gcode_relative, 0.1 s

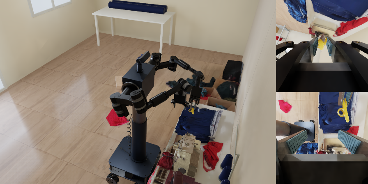R 397 -43 353, 0 31 -95, 100 1 0, 83. L 488 101 274, 8 -80 -59, 96 22 -17, 23. Camera 671 -1574 1574, -33 75 -57, 92 40 0

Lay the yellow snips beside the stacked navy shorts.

T1 G91 G1 X0.0 Y0.0 Z0.0 A0.0 B0.0 C0.0 S84.1
T2 G91 G1 X8.5 Y33.8 Z-19.5 A-1.0 B0.2 C4.8 S16.4
